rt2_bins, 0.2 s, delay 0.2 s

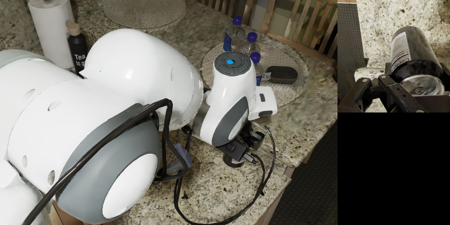R 601 -116 224, 26 -7 -96, 21 98 -2, 67. Camera 4 -232 985, 59 32 -74, 48 -88 0

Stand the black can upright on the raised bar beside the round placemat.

0 131 126 130 129 129 128 177
